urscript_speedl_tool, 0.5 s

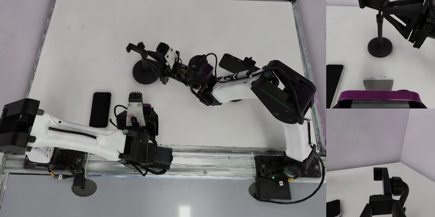R -52 697 461, -88 -1 47, 47 -7 88, 23. L -75 708 275, 1 48 88, 100 0 -2, 72. Camera 886, -1 93 37, 100 1 0

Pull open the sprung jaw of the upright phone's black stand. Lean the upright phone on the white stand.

speedl(in_tool([0.000, 0.000, 0.000, 0.00, 0.00, 0.00]), a=5) # right
rq_move(220) # right
speedl(in_tool([0.014, -0.009, 0.061, 0.04, 0.04, -0.02]), a=5) # left
rq_move(93) # left
